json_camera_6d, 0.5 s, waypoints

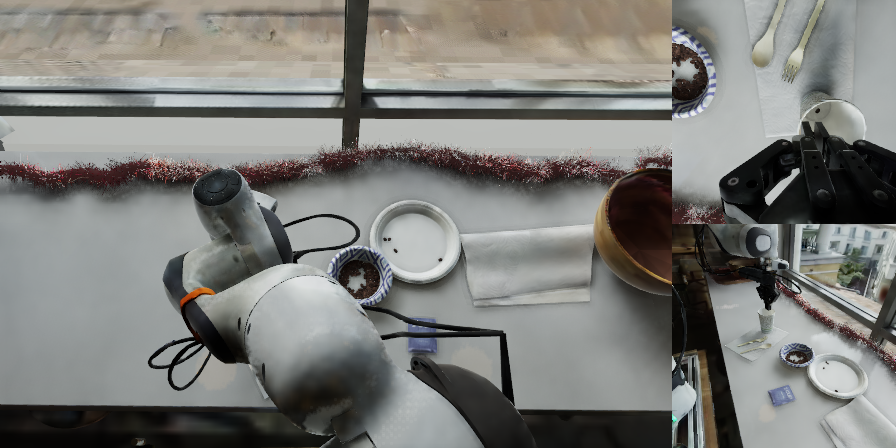R -161 104 936, 1 46 89, -92 36 -17, 10. Camera 1039, 0 -46 -89
{"arm": {"position": [-0.161, 0.104, 0.936], "rotation": [0.400, 0.813, -0.423, -0.916, 0.362, -0.172], "gripper": 0.010}}

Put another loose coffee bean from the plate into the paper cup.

{"arm": {"position": [-0.199, 0.129, 0.992], "rotation": [0.318, 0.842, -0.435, -0.948, 0.279, -0.153], "gripper": 0.000}}
